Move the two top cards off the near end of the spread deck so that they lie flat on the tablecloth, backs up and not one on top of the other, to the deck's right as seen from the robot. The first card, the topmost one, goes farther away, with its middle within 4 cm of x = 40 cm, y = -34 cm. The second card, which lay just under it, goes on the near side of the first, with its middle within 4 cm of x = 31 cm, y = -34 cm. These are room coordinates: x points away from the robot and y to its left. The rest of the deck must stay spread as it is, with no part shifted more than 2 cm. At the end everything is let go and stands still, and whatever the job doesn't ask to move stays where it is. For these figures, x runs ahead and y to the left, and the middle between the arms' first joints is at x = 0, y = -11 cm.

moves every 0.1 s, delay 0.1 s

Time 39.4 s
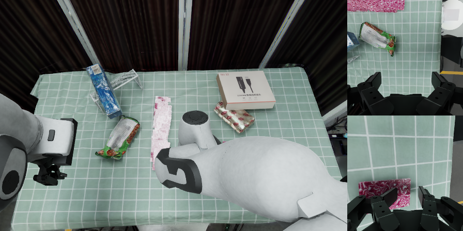C567 R516722278498593462497462408040e545568239 L430650284500600503502503400085e432568164

R551498479504499499500
R550498479504499499500
R551499480504499499500
R551499480505498499500
R553499482505498499500
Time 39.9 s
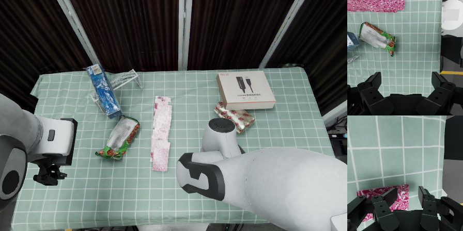C567 R532721272497592462497462408040e550566234 L430650284500600503502503400085e432568164

R553499482504498498500
R551499486504496498500
R548499490504494498500
R537499494504495499500
R528499496504496499500
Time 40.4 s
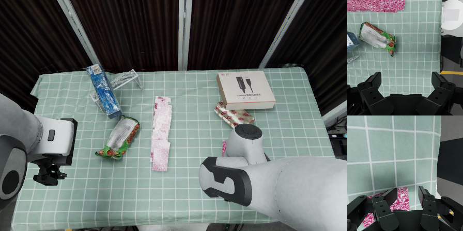C567 R549721269498593462499462407040e554564230 L430650284500600503502503400085e432568164

R519498496504497499500
R515496496504497498500
R511486496504498498500
R508475497504498498500
R506461499503498498540
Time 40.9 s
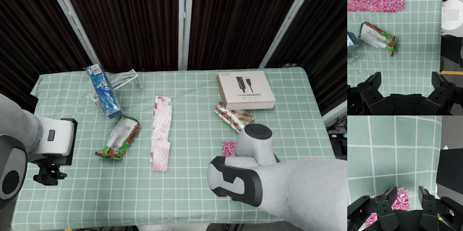C567 R553719270499593463501463407040e556563226 L430650284500600503502503400085e432568164

R504450501503498498540
R501439505503499498540
R498432508503499498533
R496436509503499498524
R494443508503499498515
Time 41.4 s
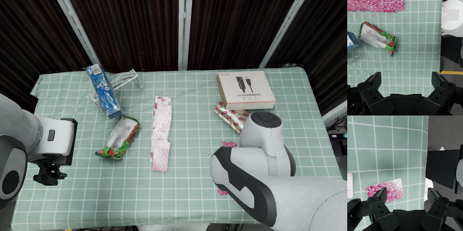C567 R553700273499593464501464407079e555560211 L430650284500600503502503400085e432568164

R495463503502499499506
R496480498
R498493496
R498499495
R498500495
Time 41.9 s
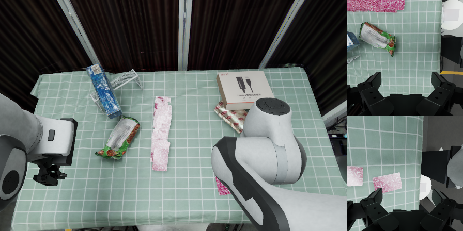C567 R552691275500594465502465406085e555559202 L430650284500600503502503400085e432568164

R498500496
R498500496
R499500496
R499500496
R500500497
hold
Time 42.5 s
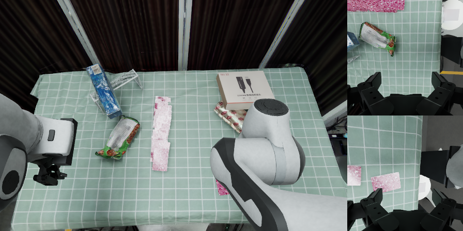C567 R551691274500594465503465407085e555559201 L430650284500600503502503400085e432568164

hold
hold
hold
hold
hold
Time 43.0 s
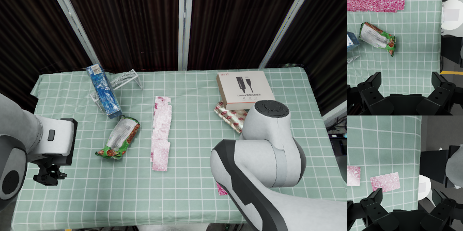C567 R551691274500594465502465406085e555559200 L430650284500600503502503400085e432568164

hold
hold
hold
hold
hold
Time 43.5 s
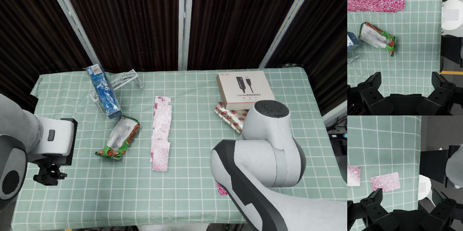C567 R551691273500594465502465406085e555559200 L430650284500600503502503400085e432568164

hold
hold
hold
hold
hold
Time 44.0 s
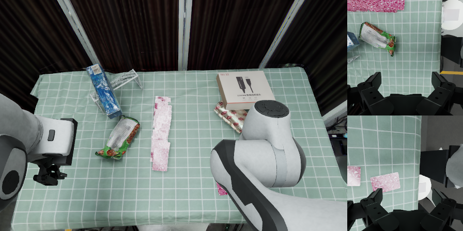C567 R551691274500594465502465406085e555559200 L430650284500600503502503400085e432568164

hold
hold
hold
hold
hold
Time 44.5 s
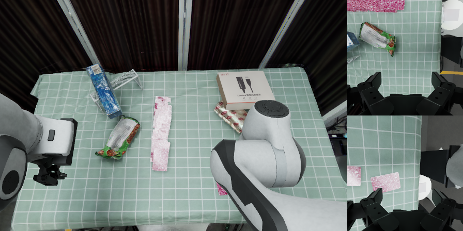C567 R551691274500594465502465406085e555559200 L430650284500600503502503400085e432568164

done
